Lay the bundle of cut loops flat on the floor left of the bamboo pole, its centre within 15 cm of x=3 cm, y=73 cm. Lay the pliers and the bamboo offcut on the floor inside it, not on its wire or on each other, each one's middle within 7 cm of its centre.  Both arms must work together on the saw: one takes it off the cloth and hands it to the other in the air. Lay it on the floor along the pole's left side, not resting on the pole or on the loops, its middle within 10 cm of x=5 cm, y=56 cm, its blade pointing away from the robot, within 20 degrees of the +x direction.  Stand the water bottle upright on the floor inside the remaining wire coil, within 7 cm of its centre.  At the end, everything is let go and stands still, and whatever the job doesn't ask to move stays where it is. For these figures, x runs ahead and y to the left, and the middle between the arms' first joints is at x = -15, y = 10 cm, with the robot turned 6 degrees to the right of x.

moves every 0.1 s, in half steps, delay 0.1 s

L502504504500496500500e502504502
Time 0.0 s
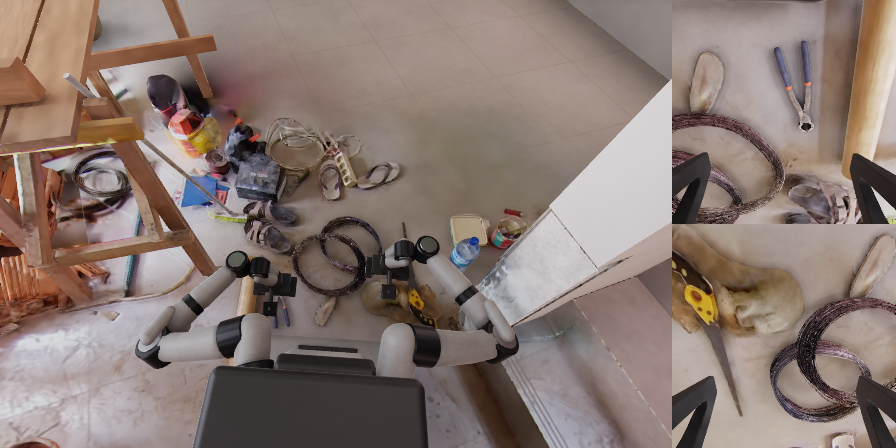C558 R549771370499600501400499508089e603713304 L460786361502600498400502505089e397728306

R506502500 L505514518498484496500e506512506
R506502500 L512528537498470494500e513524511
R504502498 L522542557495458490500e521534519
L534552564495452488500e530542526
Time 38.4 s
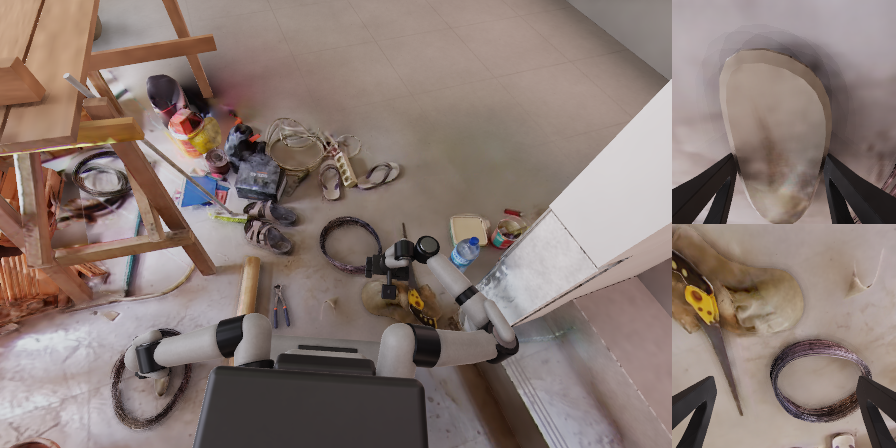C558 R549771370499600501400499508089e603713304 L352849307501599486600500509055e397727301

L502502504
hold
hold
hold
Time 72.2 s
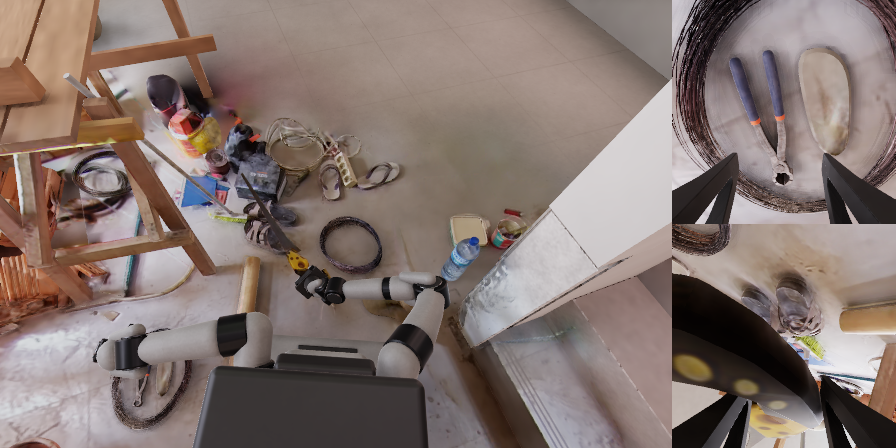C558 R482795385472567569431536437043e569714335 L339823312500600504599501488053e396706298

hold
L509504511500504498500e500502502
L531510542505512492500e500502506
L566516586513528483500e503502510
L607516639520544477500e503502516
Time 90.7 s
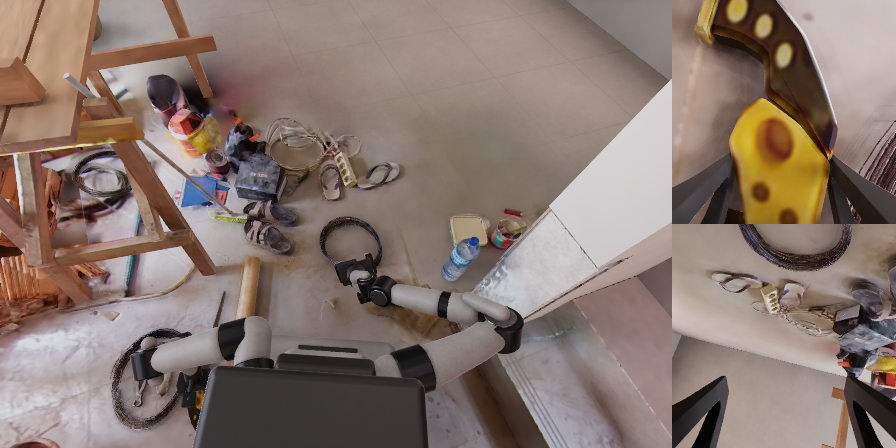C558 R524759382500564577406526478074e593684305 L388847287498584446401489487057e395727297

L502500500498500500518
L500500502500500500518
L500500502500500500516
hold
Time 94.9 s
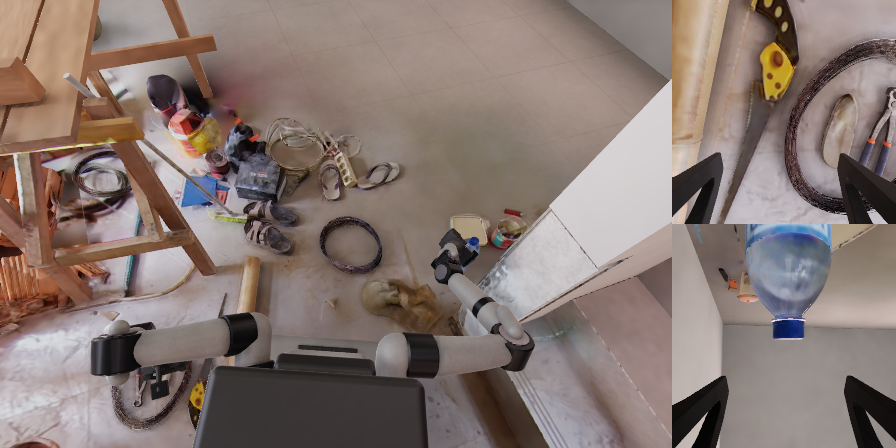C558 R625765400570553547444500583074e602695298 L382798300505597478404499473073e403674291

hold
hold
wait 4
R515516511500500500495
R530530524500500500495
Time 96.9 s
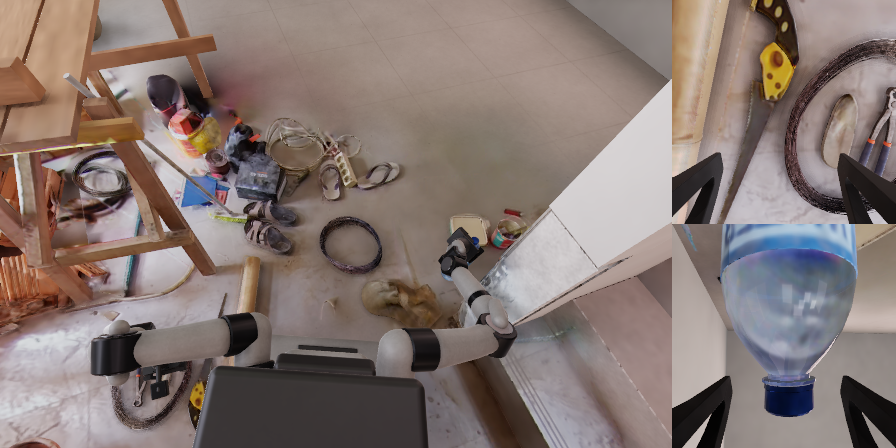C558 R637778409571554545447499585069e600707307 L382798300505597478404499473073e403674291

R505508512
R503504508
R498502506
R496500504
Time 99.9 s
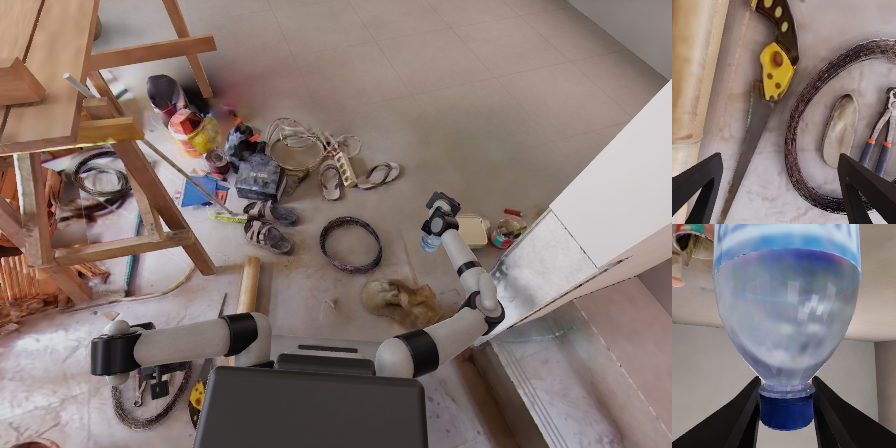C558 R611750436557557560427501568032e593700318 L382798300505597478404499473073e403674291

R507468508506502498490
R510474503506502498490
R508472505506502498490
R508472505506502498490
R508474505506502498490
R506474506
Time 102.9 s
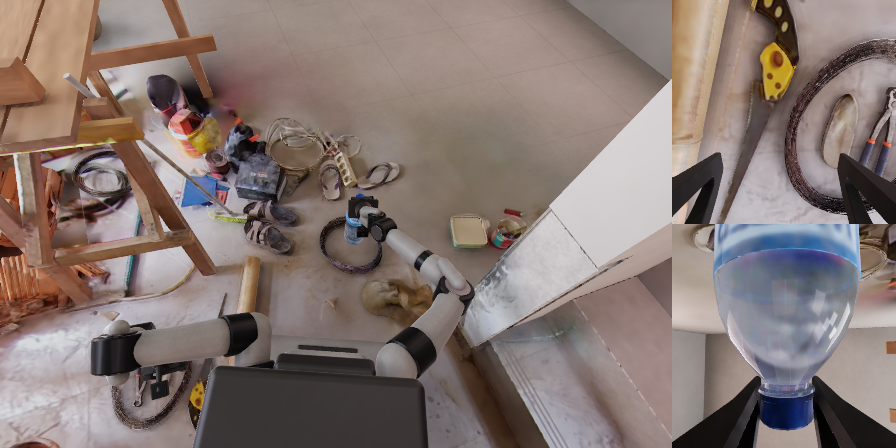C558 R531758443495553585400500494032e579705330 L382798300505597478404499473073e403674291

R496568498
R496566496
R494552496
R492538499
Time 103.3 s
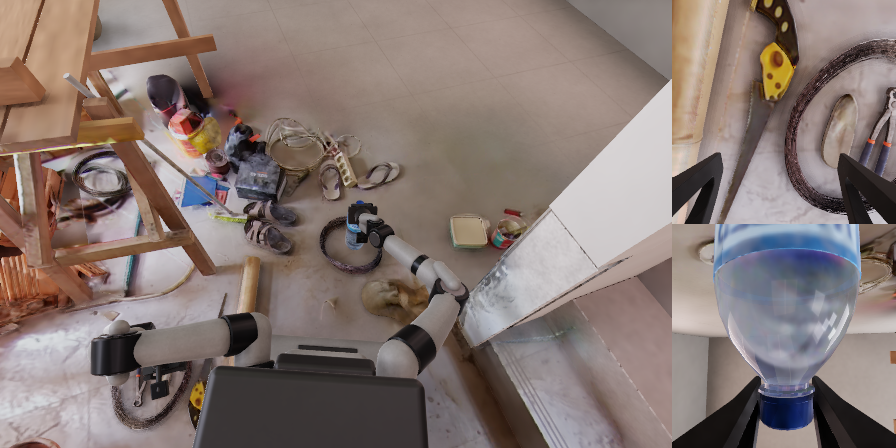C558 R532771443498554584400501497032e578710331 L382798300505597478404499473073e403674291

R486530499
R486526499
R488518497
R492516499
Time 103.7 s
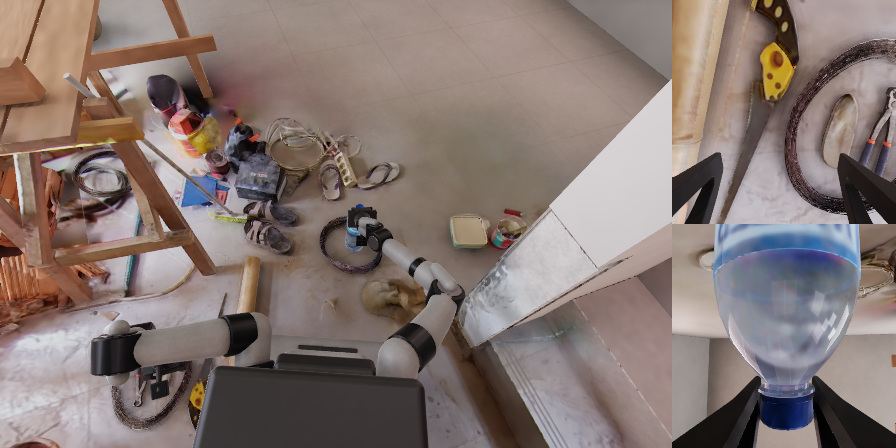C558 R532775443497554584400500496032e577713332 L382798300505597478404499473073e403674291

R492514501
R490516499
R490516497
R488516499
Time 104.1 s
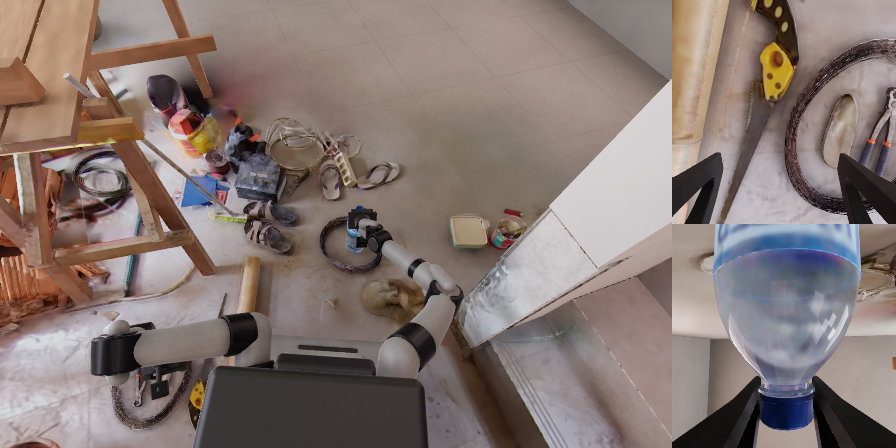C558 R532777443497554584400501497032e577715332 L382798300505597478404499473073e403674291

R490516499
R490510499
R490508497
R490508497
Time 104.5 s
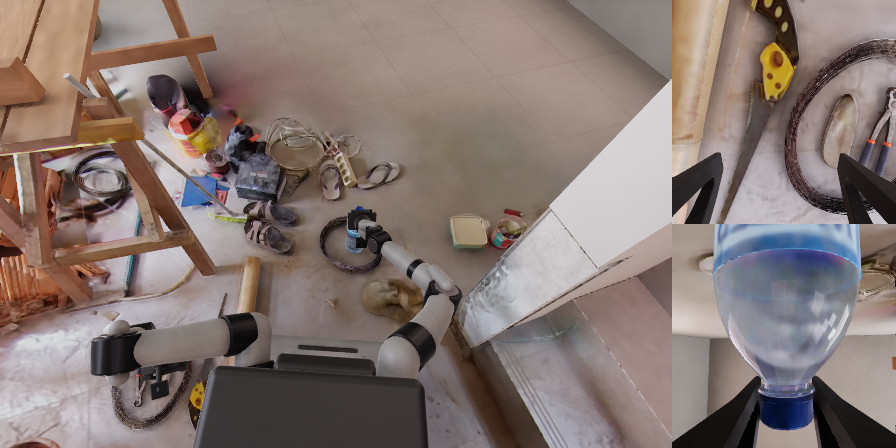C558 R532778443497553584400501496032e576716332 L382798300505597478404499473073e403674291

R492508497
R490508497
R492508495
R492508495
R494508494
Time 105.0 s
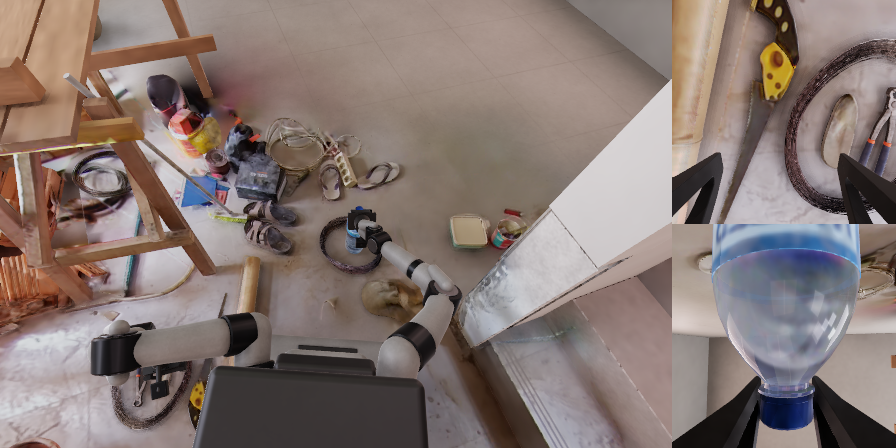C558 R532778443497553585400500496032e576716332 L382798300505597478404499473073e403674291

R494506496
R494504498
R496502498
R496502498
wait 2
R498500498498498500540
R498500498498498500540
R502504498498500498538
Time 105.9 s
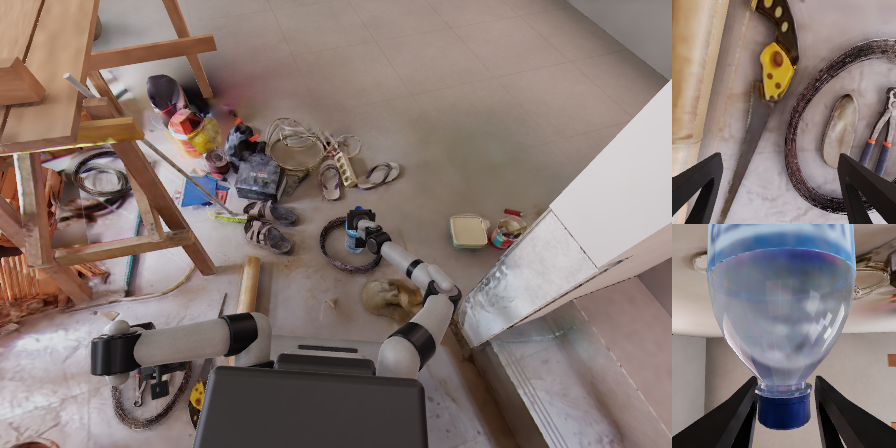C558 R529778443494553585400499494057e576716332 L382798300505597478404499473073e403674291

R512506499498502498518
R516506499
R512504499
R508502501
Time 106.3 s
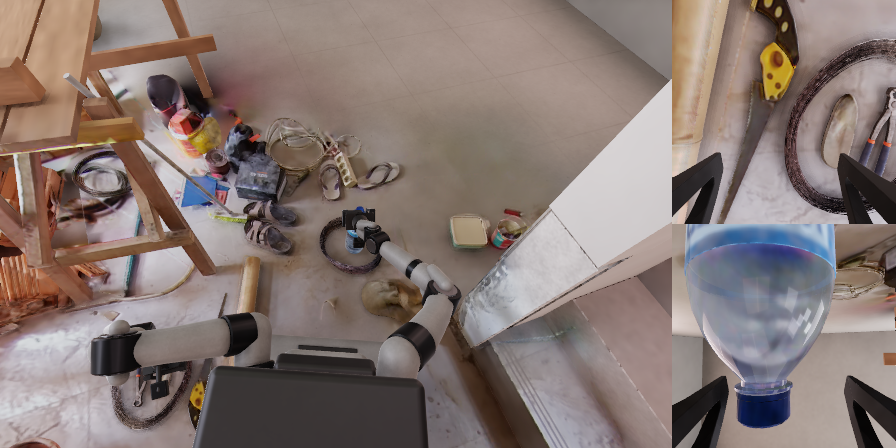C558 R529778443494553585400499494074e577715332 L382798300505597478404499473073e403674291

R506502500
R505484478
R503466458
R510444439
R520430433
R523424428
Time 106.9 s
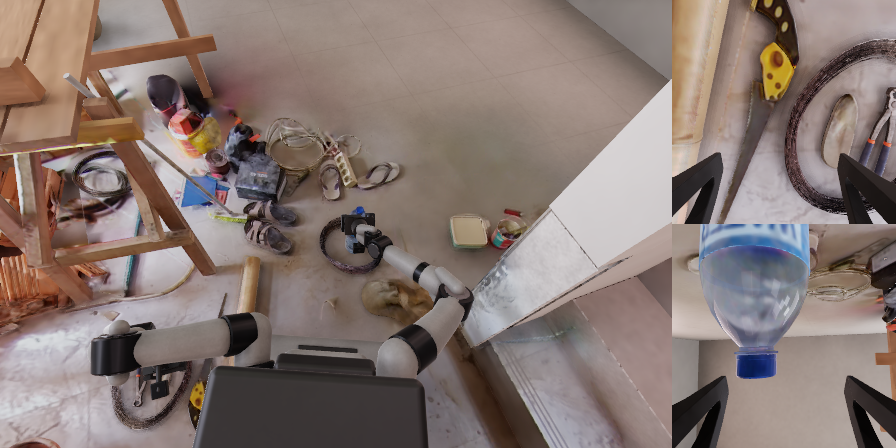C558 R528770430492554584400499491074e584708326 L382798300505597478404499473073e403674291

R523424430504506500500
R519452461504506500500
R513482491
R512496505
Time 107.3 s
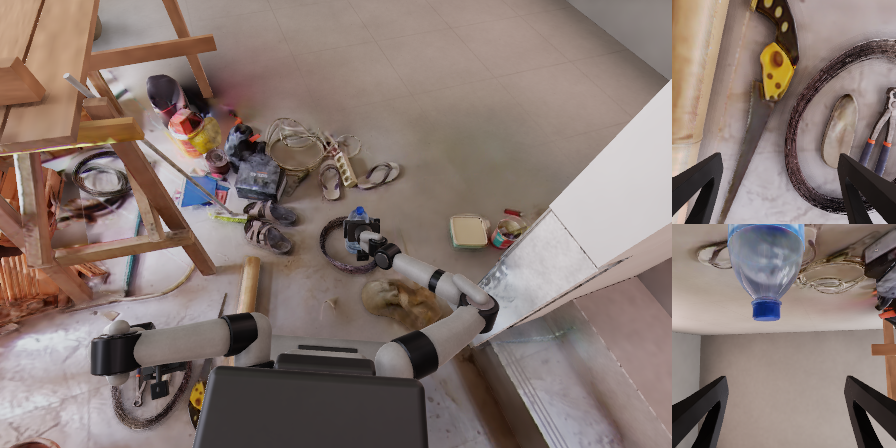C558 R529760421493553585400500492074e590699319 L382798300505597478404499473073e403674291

R506500504
R506500504
R504500504
hold
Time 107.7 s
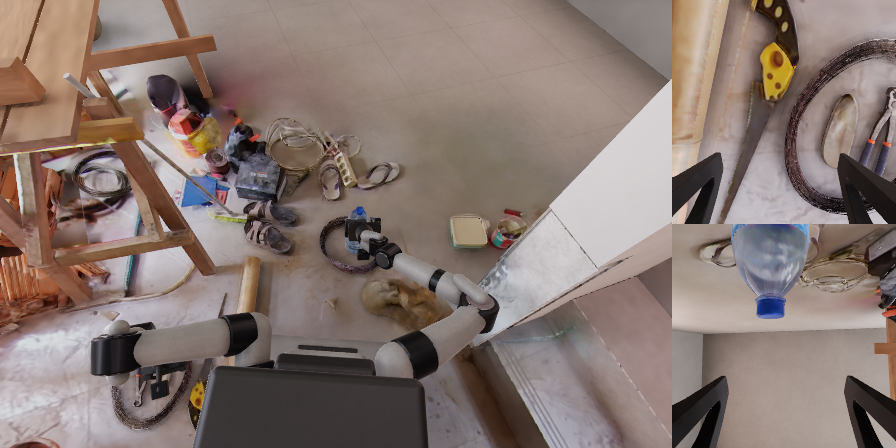C558 R530759422494553585400500493074e590699319 L382798300505597478404499473073e403674291

hold
hold
hold
hold
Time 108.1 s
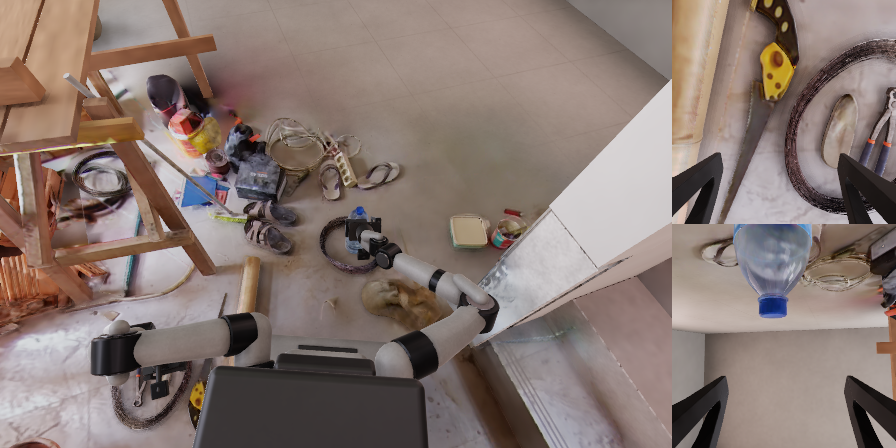C558 R531759422494552585400499494074e590699319 L382798300505597478404499473073e403674291

hold
hold
hold
hold
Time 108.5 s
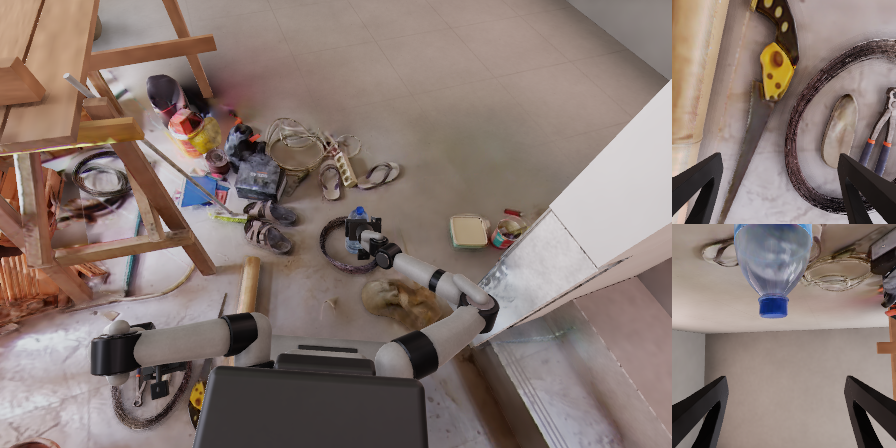C558 R531759422494552585400499494074e590699319 L382798300505597478404499473073e403674291

hold
hold
hold
hold
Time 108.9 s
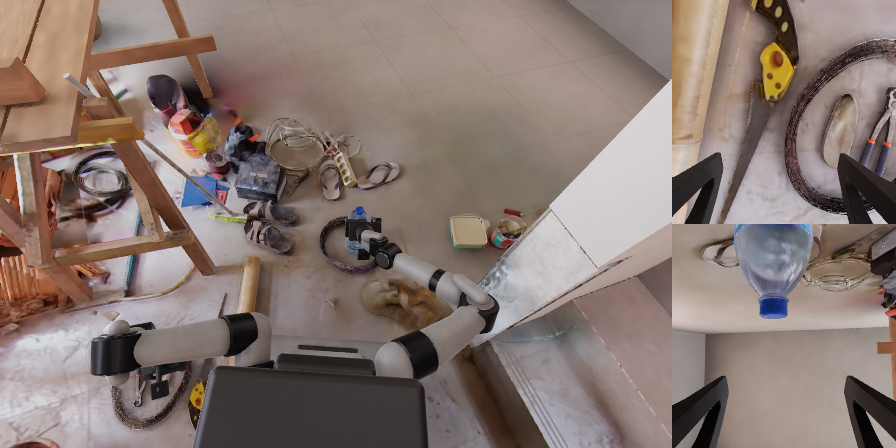C558 R531759422494552585400499494074e590699319 L382798300505597478404499473073e403674291

hold
hold
hold
hold
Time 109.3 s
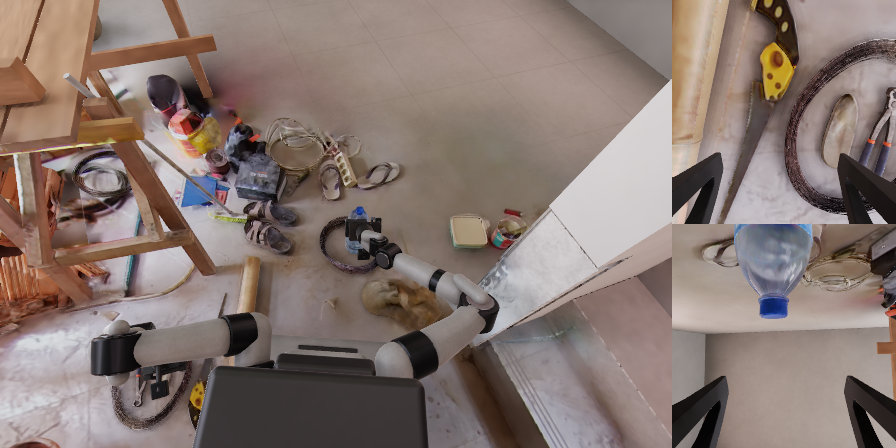C558 R531759422494552585400499494074e590699319 L382798300505597478404499473073e403674291

done
